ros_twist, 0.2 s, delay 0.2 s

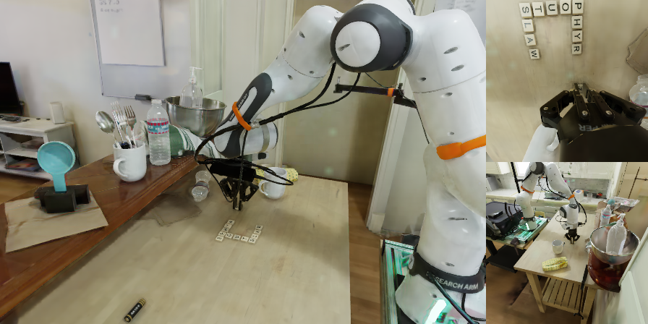R 551 -158 14, 1 1 -100, 100 3 1, 17. Camera 209 639 517, 36 -86 -37, -92 -40 4

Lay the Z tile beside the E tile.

twist: {linear: {x: -0.009, y: 0.067, z: 0.042}, angular: {x: 0.00, y: 0.00, z: 0.00}}
gripper: {position: 0.010}
